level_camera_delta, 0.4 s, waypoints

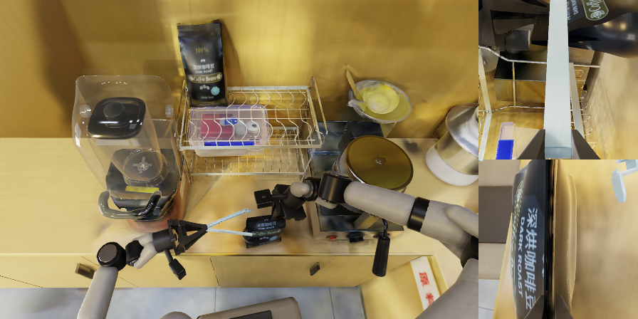R 109 774 303, -40 90 -16, -19 9 98, 4. L -96 772 264, 95 8 32, -5 99 -11, 13. Base. Camera 916, 1 84 54, 100 -1 0

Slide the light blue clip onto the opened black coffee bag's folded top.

R500500500500500500496 L544501507500500500487 B500500500
